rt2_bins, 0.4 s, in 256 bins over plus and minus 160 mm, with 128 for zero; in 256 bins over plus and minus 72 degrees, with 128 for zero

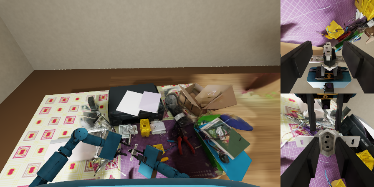R 395 24 150, 57 70 -43, 80 -35 49, 22. L 422 81 138, 2 -80 -60, 79 -36 50, 47. Base. Camera 60 1 933, 73 -1 -68, -1 -100 0

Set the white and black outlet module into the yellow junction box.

0 134 116 125 125 141 115 217 138 152 133 138 89 100 48 128 128 128
